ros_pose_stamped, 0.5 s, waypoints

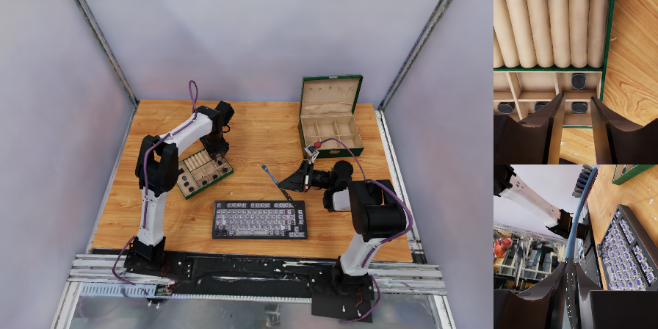R 266 -91 150, 7 100 2, 32 -1 -95, 9. L 406 162 54, 17 17 -97, 65 -76 -2, 26. Camera -146 -47 954, 50 9 -86, 13 -99 -3
right_pose: {position: {x: 0.2659, y: -0.0910, z: 0.1499}, orientation: {x: -0.695, y: -0.092, z: -0.141, w: 0.699}}
right_gripper: {position: 0.0086}
left_pose: {position: {x: 0.4062, y: 0.1618, z: 0.0544}, orientation: {x: -0.932, y: -0.341, z: -0.112, w: 0.051}}
left_gripper: {position: 0.0258}

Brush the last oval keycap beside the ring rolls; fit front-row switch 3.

right_pose: {position: {x: 0.2640, y: -0.0895, z: 0.1497}, orientation: {x: -0.695, y: -0.095, z: -0.137, w: 0.699}}
right_gripper: {position: 0.0000}
left_pose: {position: {x: 0.4059, y: 0.1611, z: 0.0418}, orientation: {x: -0.933, y: -0.339, z: -0.112, w: 0.050}}
left_gripper: {position: 0.0255}
